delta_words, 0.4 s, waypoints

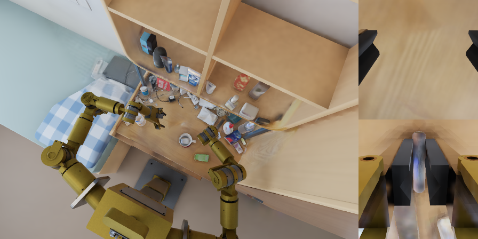R 224 1483 196, 8 99 6, -75 2 66, 9. L -92 1368 275, 34 94 -3, -11 0 -99, 69. Camera 1500, 1 98 20, 100 -1 0

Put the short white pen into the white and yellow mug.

R left 20 up 70 near 10 tipaway 1 close 9 L down 1 tipaway 0 open 2
